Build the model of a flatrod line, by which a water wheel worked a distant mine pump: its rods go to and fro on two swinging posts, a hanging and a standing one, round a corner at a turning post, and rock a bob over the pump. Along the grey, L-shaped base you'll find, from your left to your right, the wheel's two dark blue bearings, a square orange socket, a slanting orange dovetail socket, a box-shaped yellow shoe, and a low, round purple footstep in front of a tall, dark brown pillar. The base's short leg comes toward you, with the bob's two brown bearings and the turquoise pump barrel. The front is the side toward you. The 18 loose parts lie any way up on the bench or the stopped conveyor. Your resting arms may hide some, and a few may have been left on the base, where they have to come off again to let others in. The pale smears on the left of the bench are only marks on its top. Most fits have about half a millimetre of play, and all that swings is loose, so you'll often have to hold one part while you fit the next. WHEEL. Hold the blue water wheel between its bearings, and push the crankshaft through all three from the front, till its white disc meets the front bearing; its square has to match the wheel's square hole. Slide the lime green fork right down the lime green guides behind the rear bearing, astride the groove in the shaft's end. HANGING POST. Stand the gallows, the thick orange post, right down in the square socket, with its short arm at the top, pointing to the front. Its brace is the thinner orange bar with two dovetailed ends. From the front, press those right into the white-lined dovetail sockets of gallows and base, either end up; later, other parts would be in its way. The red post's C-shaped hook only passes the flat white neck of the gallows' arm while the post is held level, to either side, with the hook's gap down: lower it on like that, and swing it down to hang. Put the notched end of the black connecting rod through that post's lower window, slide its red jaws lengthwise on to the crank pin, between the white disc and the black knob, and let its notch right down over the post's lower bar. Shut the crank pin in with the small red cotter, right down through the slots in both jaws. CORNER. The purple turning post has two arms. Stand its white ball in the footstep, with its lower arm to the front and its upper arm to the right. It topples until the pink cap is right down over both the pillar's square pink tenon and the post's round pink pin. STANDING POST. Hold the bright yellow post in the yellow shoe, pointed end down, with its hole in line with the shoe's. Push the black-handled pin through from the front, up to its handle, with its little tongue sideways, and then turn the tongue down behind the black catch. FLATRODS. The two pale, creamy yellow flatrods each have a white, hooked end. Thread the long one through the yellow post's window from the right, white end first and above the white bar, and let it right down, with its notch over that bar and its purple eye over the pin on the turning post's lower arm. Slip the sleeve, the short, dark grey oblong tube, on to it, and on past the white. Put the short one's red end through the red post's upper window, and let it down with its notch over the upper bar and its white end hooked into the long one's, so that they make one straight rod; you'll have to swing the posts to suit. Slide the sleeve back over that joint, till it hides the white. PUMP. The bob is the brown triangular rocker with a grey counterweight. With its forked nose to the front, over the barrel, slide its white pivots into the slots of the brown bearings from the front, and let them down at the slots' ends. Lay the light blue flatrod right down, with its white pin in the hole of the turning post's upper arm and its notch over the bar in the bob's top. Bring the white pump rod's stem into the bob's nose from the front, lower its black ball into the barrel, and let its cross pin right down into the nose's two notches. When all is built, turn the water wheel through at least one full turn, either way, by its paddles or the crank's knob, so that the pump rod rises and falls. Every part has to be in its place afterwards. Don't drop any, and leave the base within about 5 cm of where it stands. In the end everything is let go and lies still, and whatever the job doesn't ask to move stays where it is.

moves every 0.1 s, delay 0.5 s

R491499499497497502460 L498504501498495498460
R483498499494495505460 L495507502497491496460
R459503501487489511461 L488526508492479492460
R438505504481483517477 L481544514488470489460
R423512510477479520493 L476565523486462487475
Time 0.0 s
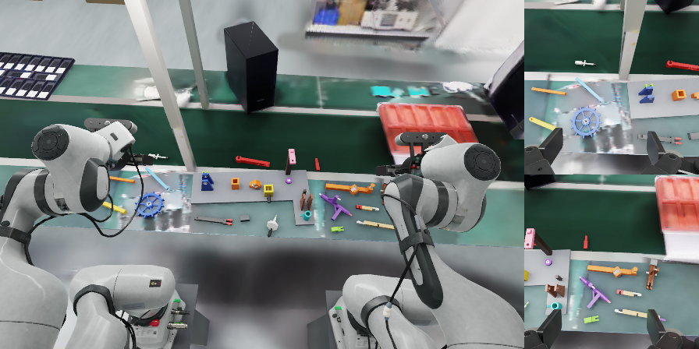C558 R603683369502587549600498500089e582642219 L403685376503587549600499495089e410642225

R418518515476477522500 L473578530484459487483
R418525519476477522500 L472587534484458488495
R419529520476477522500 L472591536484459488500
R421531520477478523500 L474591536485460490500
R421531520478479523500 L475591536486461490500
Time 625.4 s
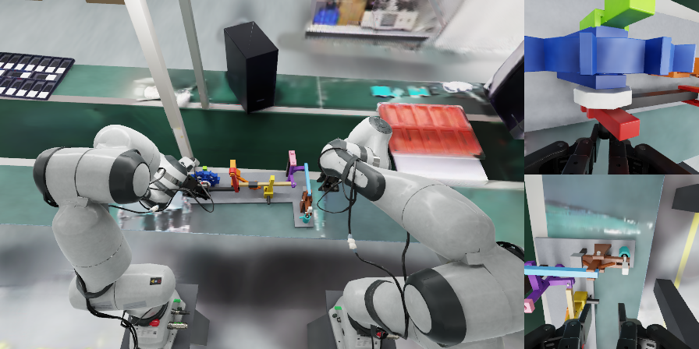C558 R555727381475597503505504400032e584615269 L445779394550586502586450502014e413626327

L482493502
L482490502
L483488502
L484486502
L486484502
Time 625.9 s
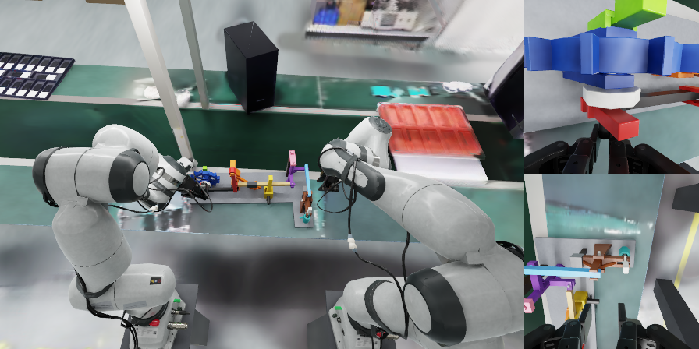C558 R555727381475597503505504400032e584615269 L443780394550586502586450502014e413626327

L488482502
L490480502
L491478502
L492479502
L492479502
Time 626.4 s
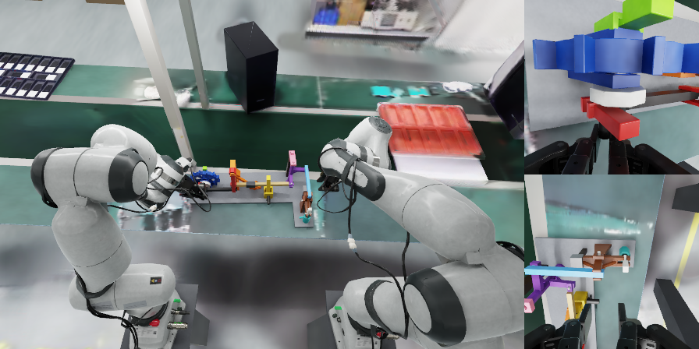C558 R555727381475597503505504400032e584615269 L441780394551586501586449502014e412626327

L493479502
L493479502
L493479502
L493479502
L493479502
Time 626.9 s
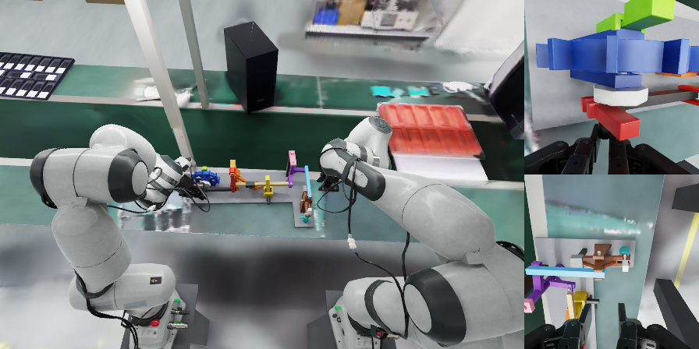C558 R555727381475597503505504400032e584615269 L441779394550586501586450502014e412626327

L493479502
L493479502
L493479502
L493479502
L493479502
L493479502
L500500500500500500490
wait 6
L498499500
L498499500
L498499500
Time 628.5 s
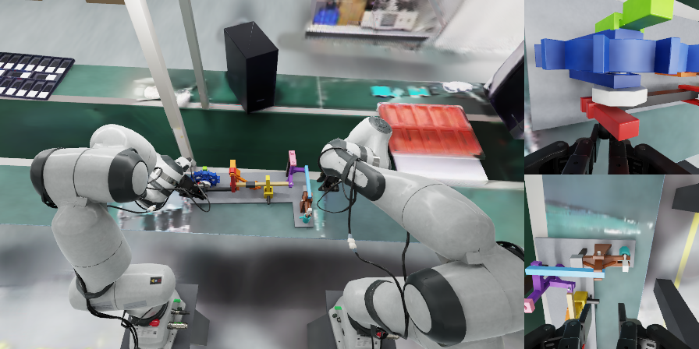C558 R555727381475597503505504400032e584615269 L441779394550586501586450501014e412626327

L498499500
L496499501
L495499502501499500490
L493498502
L491497502
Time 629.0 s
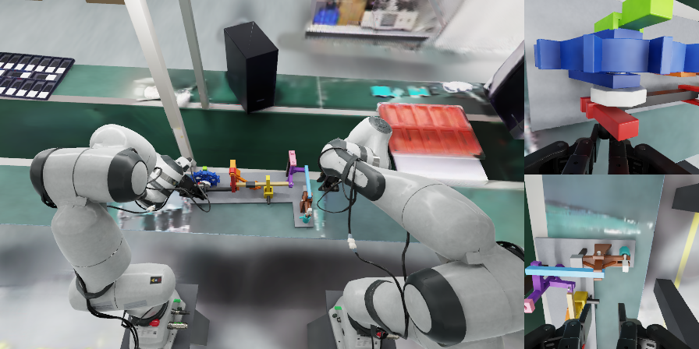C558 R555727381475597503504504400032e584615269 L441779394550586501586450502014e412626327

L489496501
L488494501
L488492501
L487490501
L487488501
L487486501
L489484501
L490482501
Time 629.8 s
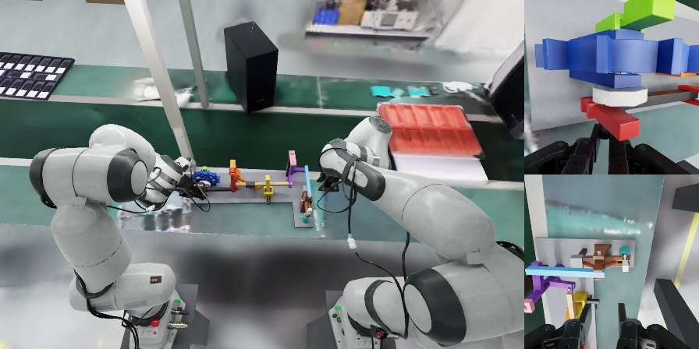C558 R555727381475597503504504400032e584615269 L441779394551586501586449502014e412626327

L492481501
L494480501
L495480501
L496481501
L496482501
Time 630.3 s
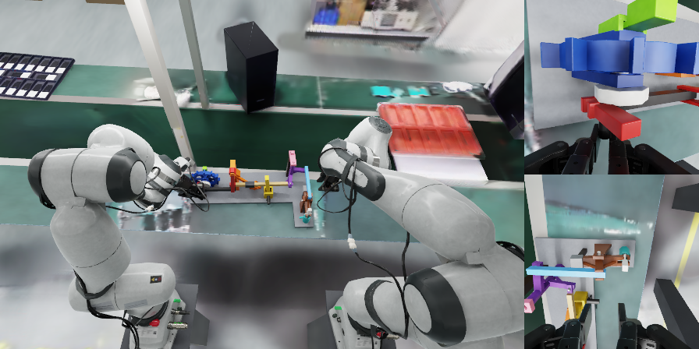C558 R555727381475597503504504400032e584615269 L440779394551586501586449502014e411626327

L497483501
L497483501
L498483501
L498483501
L498483501
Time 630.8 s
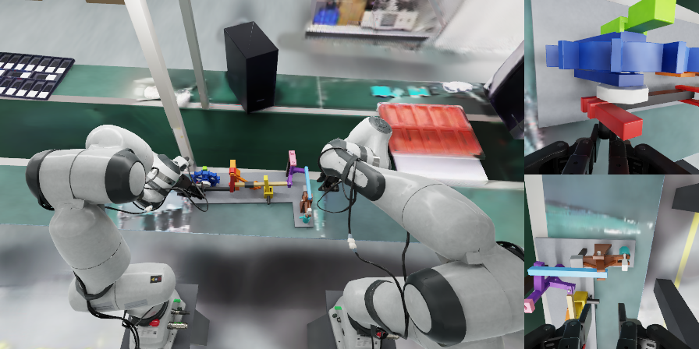C558 R555727381475597503504504400032e584615269 L439778394551586502586449502014e411625326

L498483501
L498483501
L498483501
L498483501
L498483501
L498488501
L498492501
L499496500
L499500500
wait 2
L499500500500500501516
L499500500500500501516
L499500500500500501516
L500501496499500500509
L500504488
L500506485
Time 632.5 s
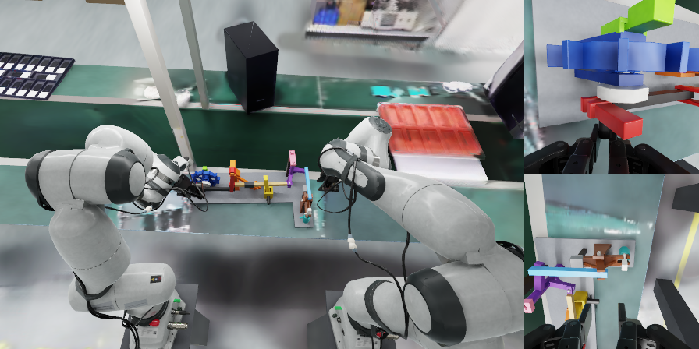C558 R555727381475597502504504400032e584615269 L439778394551586502586449502014e411625326

L500505486
L500504489
L501501493
L501500497
hold
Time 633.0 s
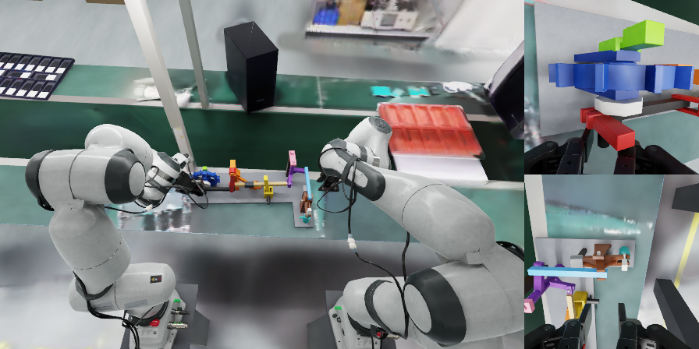C558 R555727381475597502504504400032e584615269 L439777397550586504586450501030e411625326

hold
hold
L500498501
L500498501
L498495500
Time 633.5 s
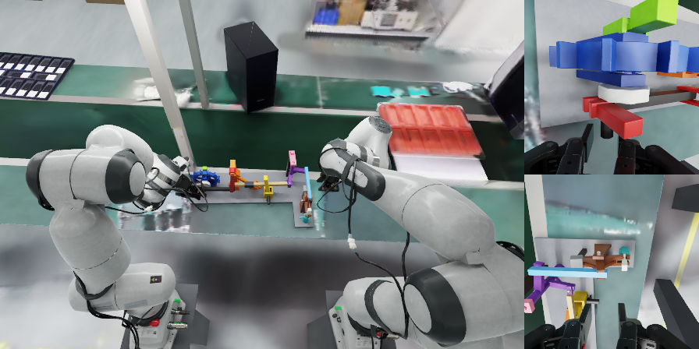C558 R555727381475597502505504400032e584615269 L439778394550587502587450502030e411625326

L496492499
L493487497
L491482496
L484475496500500497500
L477471495500499494500
L467475500500497487500
L459481505501495481500
L456491514504494478470
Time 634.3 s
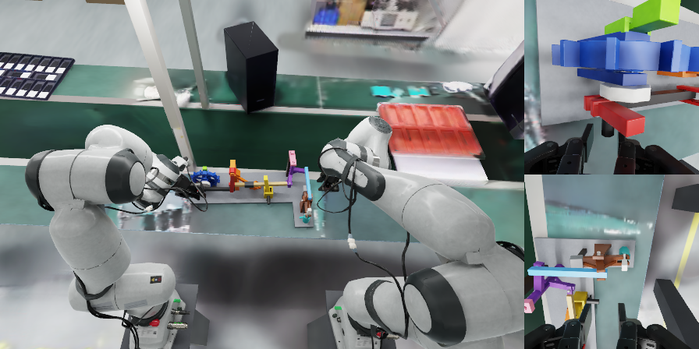C558 R555727381475597502505504400032e584615269 L438778394551586502586449503030e411625325

L458500524508492476470
L465511532511490476471
L471519536513490477486
L480525540515489479500
L486526542516488481500
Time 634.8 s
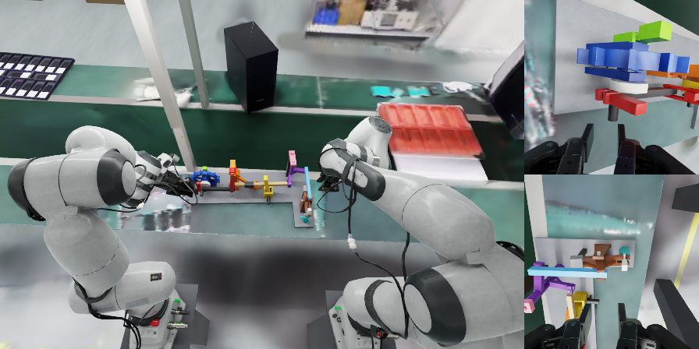C558 R555727381475597502505504400032e584615269 L432770394560580502579440508030e408623321

L494523539515490485500
L501519534513492489500
L503512525509495494500
L503506516506497497500
L501501510505499498500
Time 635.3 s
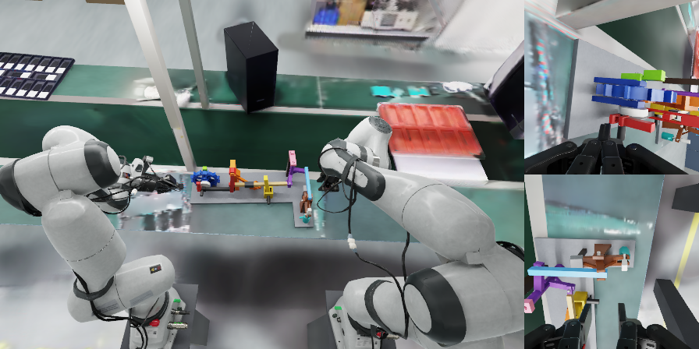C558 R555727381475597502505504400032e584615269 L418770403580555524555417508000e394631331

L499499507504499499500
L498500505504499499500
L498501504503499499500
L498502503
L499502502
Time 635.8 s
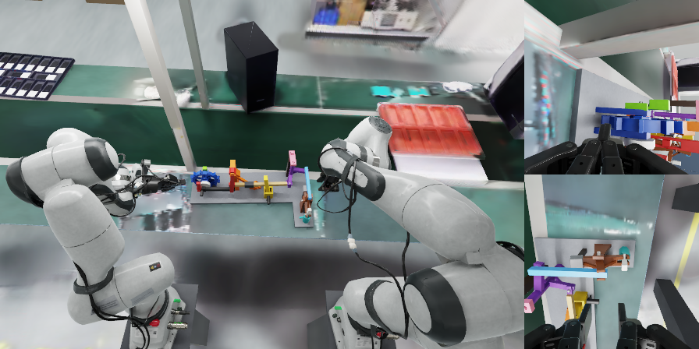C558 R555727381475597502505504400032e584615269 L418776412583543535545411503000e387640339

L500503501
L501502501
hold
hold
hold
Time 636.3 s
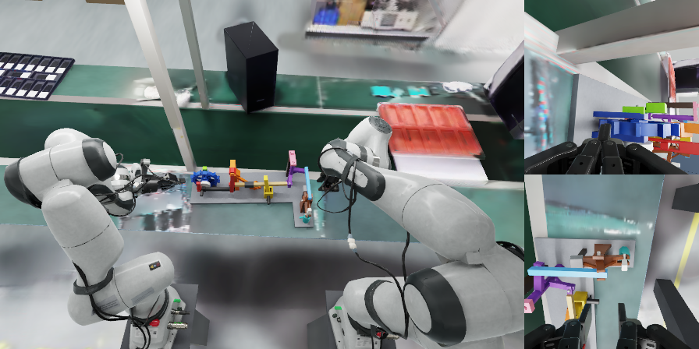C558 R555727381475597502505504400032e584615269 L417775413583542537544410501000e386640339

hold
hold
hold
L506496499500500503500
L512491499500500505500
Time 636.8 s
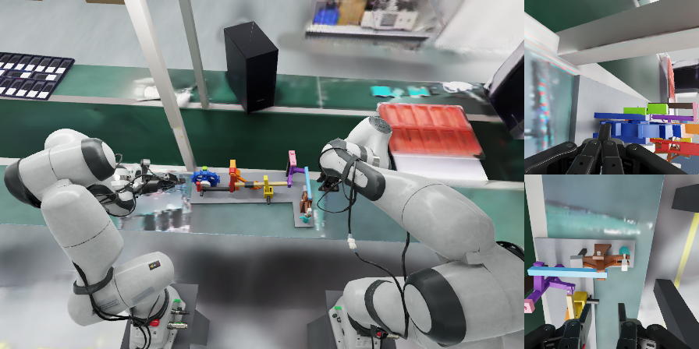C558 R555727381475597502505504400032e584615269 L418776413583541537544410501000e385641339

L518491499500501506500
L522490497499501506500
L518487494499500508500
L512485492499500510500
L506481490499499512500
L503478490499499513500
L504476490498499514500
L505476490498499514500
L507477490497499514500
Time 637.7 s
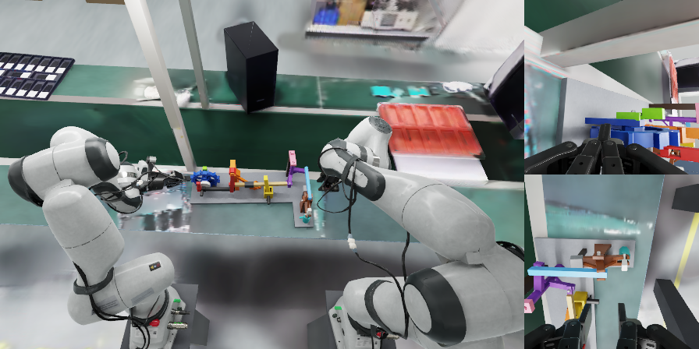C558 R555727381475597502505504400032e584615269 L423775416582544537547412500000e389639339

L508478490497498513500
L509479490498498513500
L509480490498498513500
L510481490498498513500
L511481490498498513500
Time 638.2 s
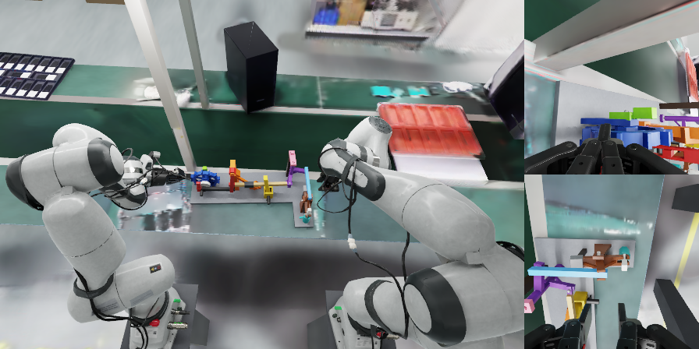C558 R555727381475597502505504400032e584615269 L425770416575555537559419499000e396632333

L511481491499498513500
L512482490499499513500
L513483490499499513500
L514484490498499513500
L514485490498499513500
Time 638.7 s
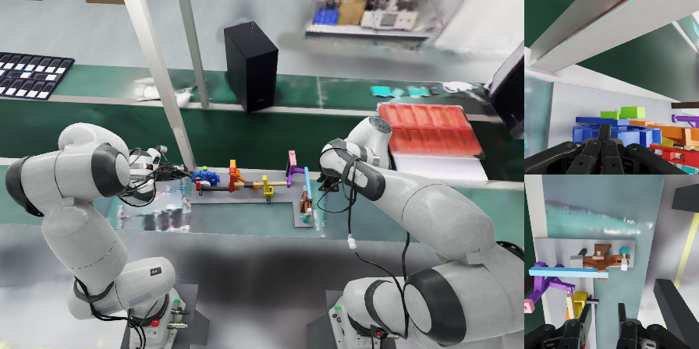C558 R555727381475597502505504400032e584615269 L428765416566566536571429500000e403626325

L515486489498500513500
L514488489499500514500
L514489489499500514500
L515490490499500514500
L517491490499500513500
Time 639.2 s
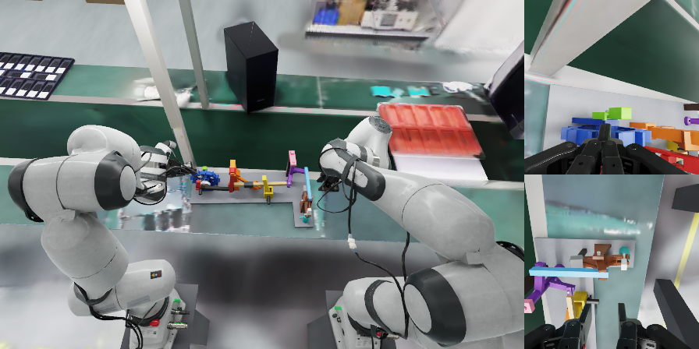C558 R555727381475597502505504400032e584615269 L432761416555575537580440501000e409622319

L518491490499500512500
L518491491499500511500
L515482492500500509500
L512473493500499507500
L497466494501499502500
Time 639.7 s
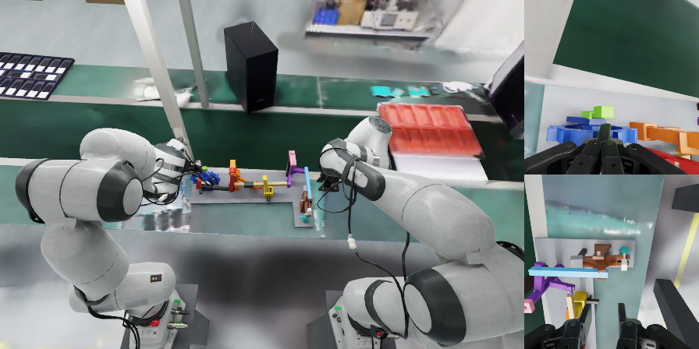C558 R555727381475597502505504400032e584615269 L439758416543583536588453502000e414620315

L484462493502499498500
L467469491502500493500
L454477490501500489500
L443494491501500482500
L439507492502500476500
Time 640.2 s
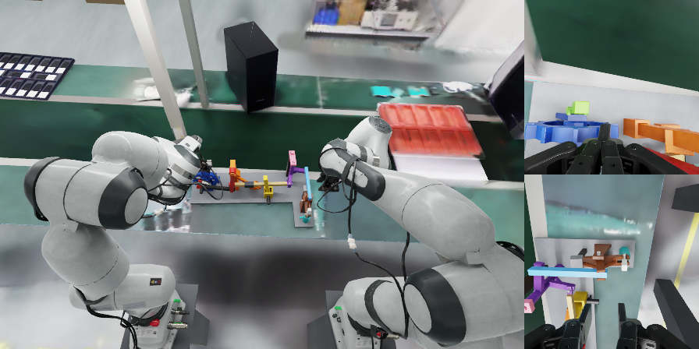C558 R555727381475597502505504400032e584615269 L447756415535587534592462502000e417620313

L443519495502500474500
L448529498501500474500
L461541503501500475500
L470549509501500475500
L483554511501500476500
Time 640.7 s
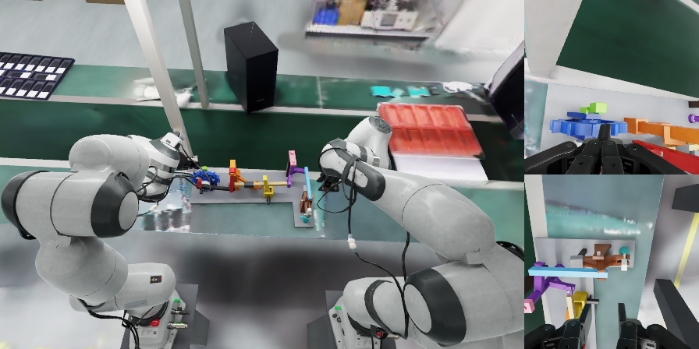C558 R555727381475597502505504400032e584615269 L434750414547581535586449503000e413618308

L492557511500500477500
L501548511500501481500
L506538510500501484500
L505522509501500491500
L503508507501500495500
